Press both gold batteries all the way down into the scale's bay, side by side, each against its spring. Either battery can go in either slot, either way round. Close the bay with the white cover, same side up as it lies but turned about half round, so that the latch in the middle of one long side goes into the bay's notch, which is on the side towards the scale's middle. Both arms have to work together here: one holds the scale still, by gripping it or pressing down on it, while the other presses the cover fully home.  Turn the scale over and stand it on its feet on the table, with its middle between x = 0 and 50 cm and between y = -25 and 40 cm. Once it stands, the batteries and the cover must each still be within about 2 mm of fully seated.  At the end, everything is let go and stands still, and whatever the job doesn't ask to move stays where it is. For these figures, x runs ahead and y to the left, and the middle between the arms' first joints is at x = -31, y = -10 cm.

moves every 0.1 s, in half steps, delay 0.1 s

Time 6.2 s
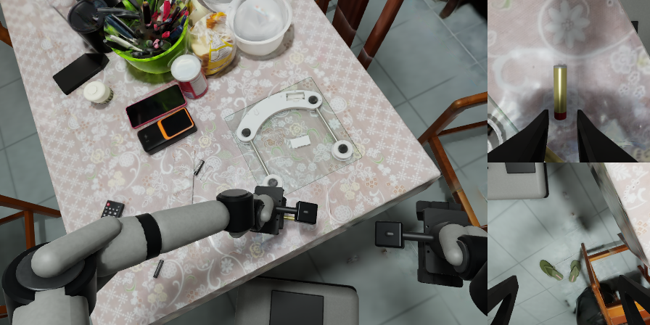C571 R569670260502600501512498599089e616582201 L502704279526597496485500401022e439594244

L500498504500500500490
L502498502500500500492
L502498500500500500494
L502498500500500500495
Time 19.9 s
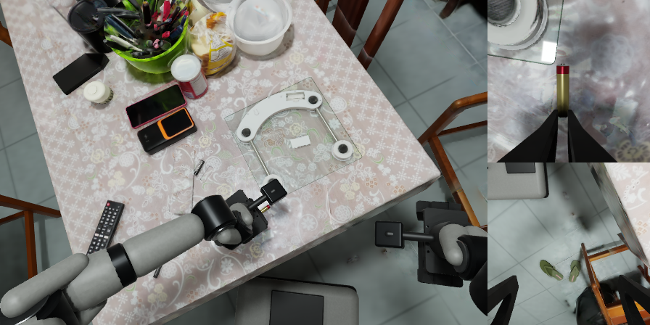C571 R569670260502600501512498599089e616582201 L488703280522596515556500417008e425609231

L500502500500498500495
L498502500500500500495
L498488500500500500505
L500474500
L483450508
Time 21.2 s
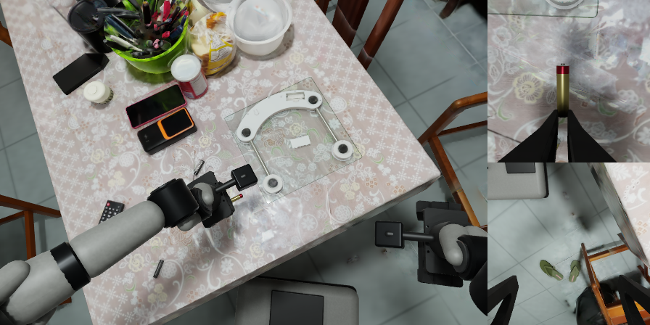C571 R569670260502600501512498599089e616582201 L470689286520598509544499410008e419592226

L433476535500518504500
L438480526498518504500
L457488516498512504500
L467488513500510502500
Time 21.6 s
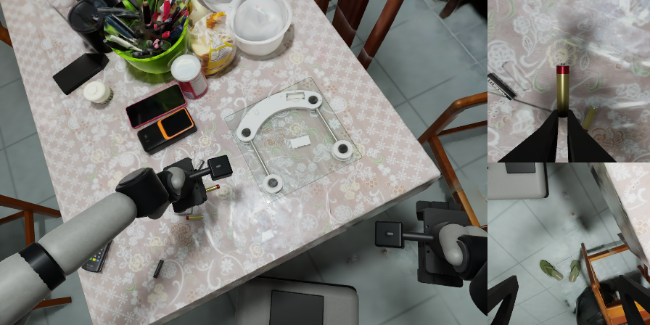C571 R569670260502600501512498599089e616582201 L457686292518598506533500406008e418587224

L473490513498510502500
L469490515498508502500
L473488515500508502500
L483490510500508500500
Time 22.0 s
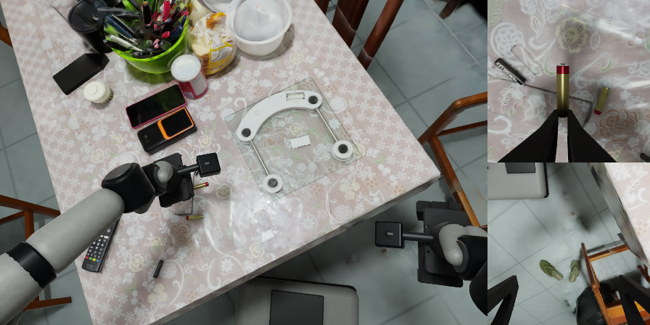C571 R569670260502600501512498599089e616582201 L451686293517599504527499404008e418586224

L485488511
L487488511502504502500
L491488511
L493490511502504500500
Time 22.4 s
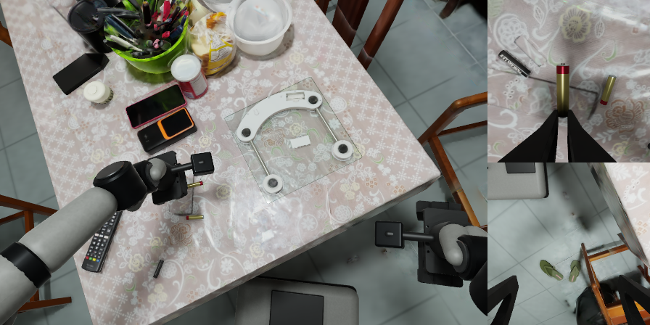C571 R569670260502600501512498599089e616582201 L448685294516599503524499403008e418585223

L491492509
L489490509500504502500
L493492507
L499492508
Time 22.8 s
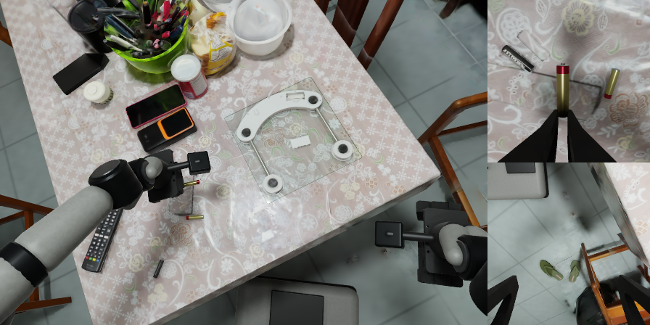C571 R569670260502600501512498599089e616582201 L445685295515599502523499403008e418585223

L505492508
L503492506
L505492506
L505492506
L505492506
L502496504
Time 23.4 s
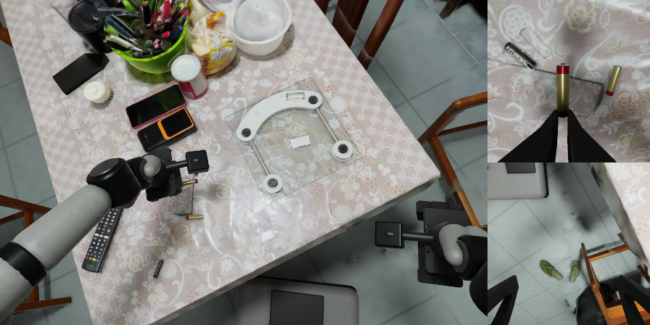C571 R569670260502600501512498599089e616582201 L445684296515599503522499403008e418585223

hold
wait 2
R497502506500498500500e498504504
R486510521502492502500e498512516
R470520543503482506500e491524531
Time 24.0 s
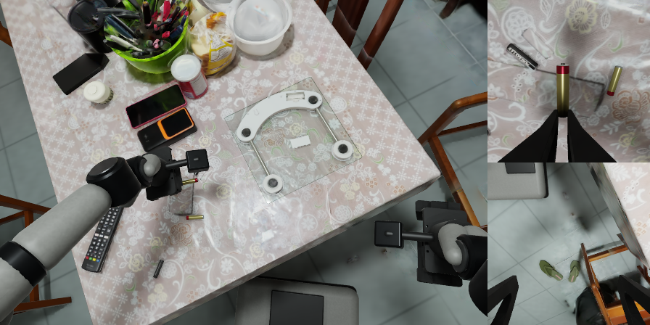C571 R569670261502600502511498599089e616583202 L445684296515599503522499402008e418585223

R452528561505472508500e486536548
R435534577505464508500e478546560
R417540582505458510500e467554572
R402544586505452510500e455560579
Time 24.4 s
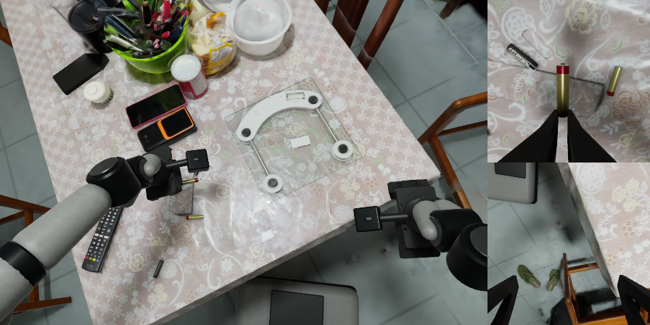C571 R560676274497600505491495599089e612590211 L445684296515599503522499402008e418585223

R389544583505448508500e444564582
R379542576502446504500e432564583
R372540565500444502500e419562578
R368536553500442500500e411556573
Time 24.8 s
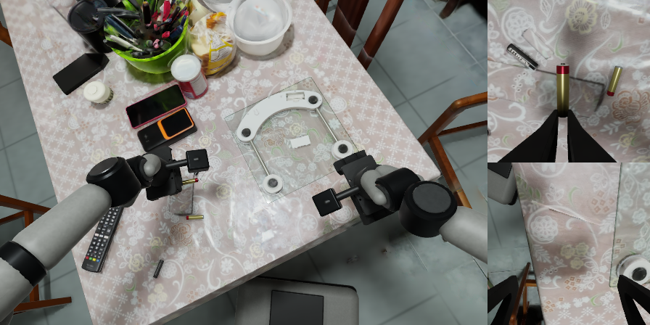C571 R540685290492600506457492590089e601601227 L445684296515599503522499402008e418585223

R371532540500444498500e406548563
R376528528499448494500e403540556
R385524517497450492500e404534545
R396518506497454492500e409526537
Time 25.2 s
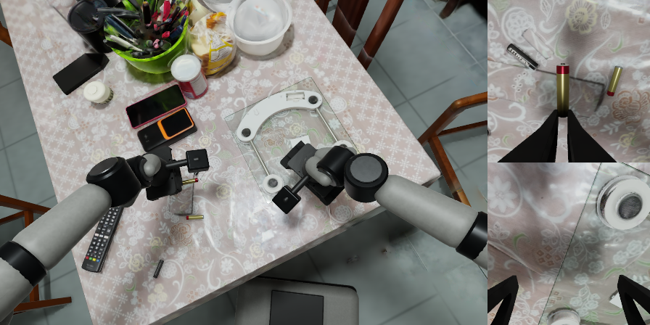C571 R517692299494600503426494567089e584610239 L445684296515599503522499402008e418585223

R414512500497462494500e420518528
R431508497497470494500e433512518
R451506497497478494500e449508513
R472502497500486496500e469504507
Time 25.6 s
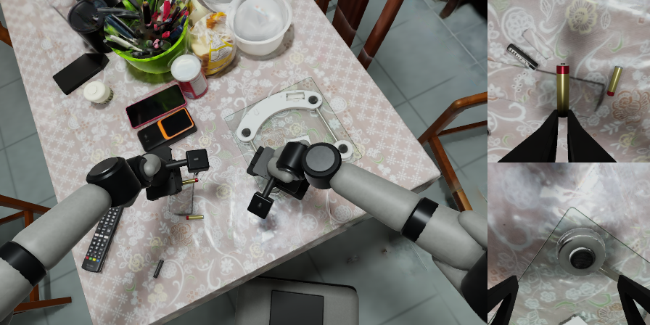C571 R502695299499600500412499547089e569613244 L445684296515599503522499402008e418585223

R488500497500494498500e488502503
hold
R504502502
hold
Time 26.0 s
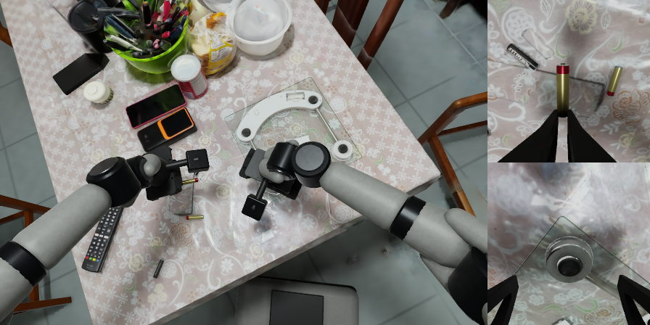C571 R499695299500600500410500543089e566613245 L445684296515599503522499402008e418585223

hold
hold
hold
R500514500500498500477
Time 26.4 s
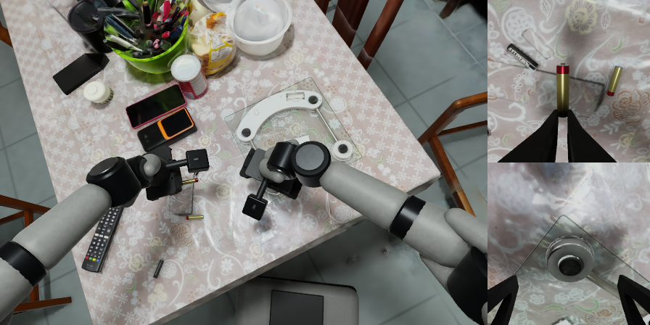C571 R499695299500600500410500543089e566613245 L445684296515599503522499402008e418585223

R500526502500496500477
R498530500500496500488
R492516501
R490508501500496504500
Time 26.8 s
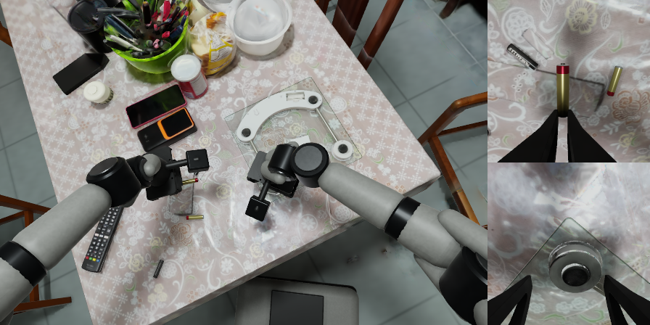C571 R500699299502600499409502541065e564615245 L445684296515599503522499402008e418585223

R492510503
R496514504500498502500
R496512502500496502500
R492506501
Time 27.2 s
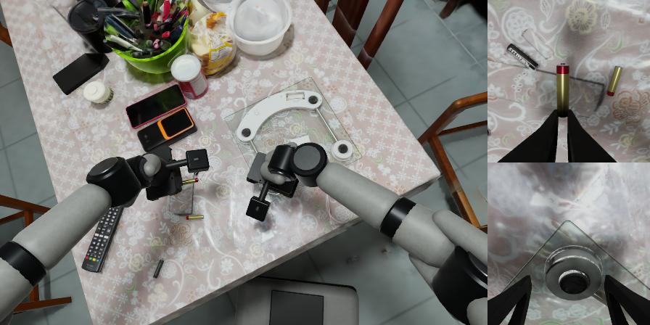C571 R500702299502600499408502539065e562616245 L445684296515599503522499402008e418585223

R492506501
R494510503
R496510502
R496504500
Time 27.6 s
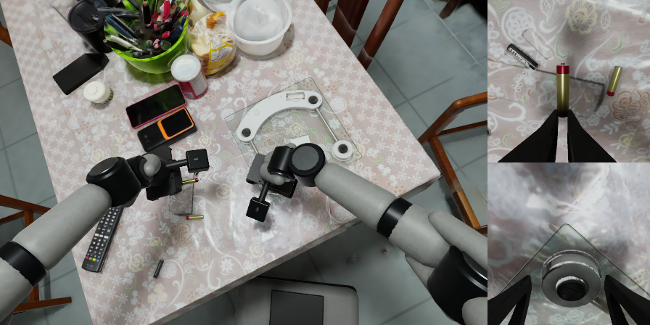C571 R500703299502600499407502538065e561616245 L445684296515599503522499402008e418585223

R494500501
R496500502
R496500500
R496498500
R498500500
